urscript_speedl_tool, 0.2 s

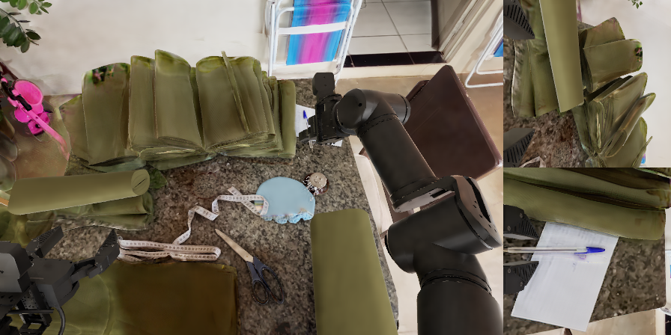R 189 728 517, -3 91 41, 100 0 7, 30. L -340 612 197, 3 55 84, 100 2 -5, 108. Camera 754, 1 87 49, 100 -1 0

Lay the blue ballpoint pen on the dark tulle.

speedl(in_tool([-0.003, -0.002, 0.029, 0.00, 0.00, 0.00]), a=5) # right
rq_move(194) # right
speedl(in_tool([0.000, 0.000, 0.000, 0.00, 0.00, 0.00]), a=5) # left
rq_move(0) # left
